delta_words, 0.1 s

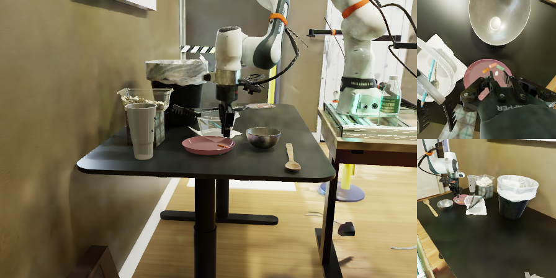R 59 321 1256, -3 100 4, 17 5 -98, 33. Camera 388, 0 27 96, 100 0 0

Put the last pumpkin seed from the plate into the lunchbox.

R left 19 down 17 near 10 tipnear 1 ccw 3 tipleft 1 close 1
